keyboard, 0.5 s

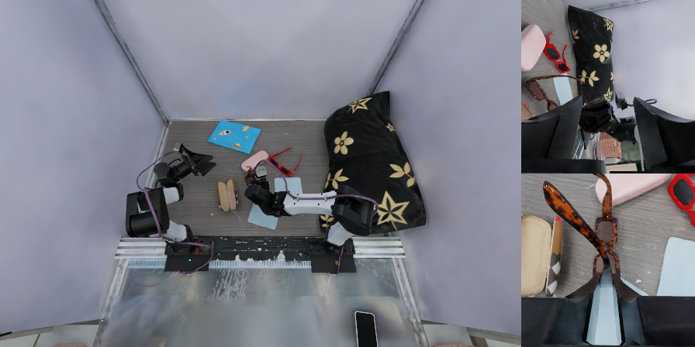R -29 858 411, -28 54 79, 96 8 27, 17. L -220 734 490, 78 -7 62, 4 -99 -16, 72. Camera 954, -1 87 50, 100 1 0

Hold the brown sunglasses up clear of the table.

R> a8 r65 w7 k6 q6 j30 x14 L> a1 w1
